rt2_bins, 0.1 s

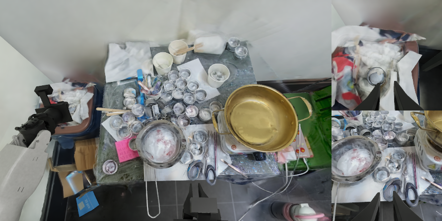R 365 -222 117, 84 1 -54, 1 -100 0, 16. L 645 248 -50, 72 14 -68, 19 -98 0, 17. Camera 366 -172 600, 37 5 -93, 3 -100 -4

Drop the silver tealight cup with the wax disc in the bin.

1 128 128 128 128 128 128 208 128 128 128 128 128 128 204
